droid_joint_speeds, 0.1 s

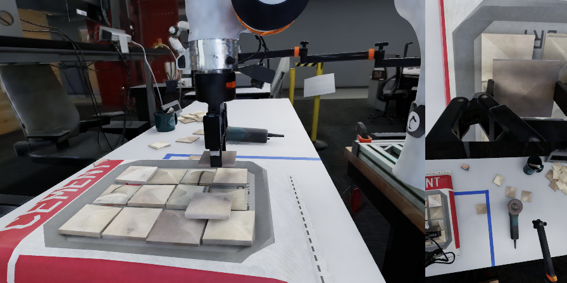R joints 23 2 -17 -156 2 158 0, 404 42 127, 0 1 -100, -7 100 1, 70. Camera 307 488 310, 22 -92 -31, -97 -22 -6

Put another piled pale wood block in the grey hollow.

[0.01, 0.20, 0.09, 0.03, 0.15, 0.17, -0.03, 0.46]
